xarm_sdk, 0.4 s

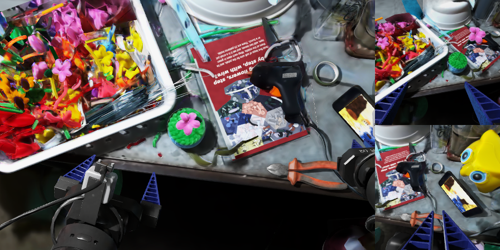R 346 -173 166, 56 12 -82, 20 -98 0, 17. L 245 220 165, 80 -12 -59, -14 -99 1, 103. Camera 178 100 1062, 17 3 -98, 15 -99 0
right.set_servo_cartesian([345.8, -172.7, 165.7, -179.8, -35.0, 11.7])
right.set_gripper_position(140)
left.set_servo_cartesian([244.7, 219.6, 165.2, 179.5, -54.1, -7.6])
left.set_gripper_position(850)

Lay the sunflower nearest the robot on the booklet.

right.set_servo_cartesian([346.4, -172.7, 166.0, -179.9, -35.1, 11.7])
right.set_gripper_position(148)
left.set_servo_cartesian([258.4, 263.7, 178.8, 180.2, -47.6, -11.1])
left.set_gripper_position(470)
